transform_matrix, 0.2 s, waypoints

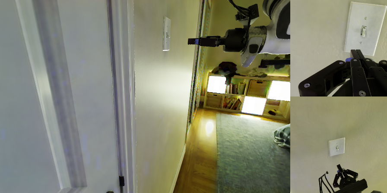R 647 -12 367, 91 41 0, 41 -91 13, 0. Camera 390 532 338, 64 -71 -31, -74 -67 0
matrix: -0.051 0.406 0.912 0.647 0.114 -0.905 0.410 -0.012 0.992 0.125 0.000 0.367; gripper: 0.000

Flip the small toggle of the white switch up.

matrix: -0.013 0.345 0.939 0.663 0.044 -0.937 0.345 -0.020 0.999 0.046 -0.003 0.368
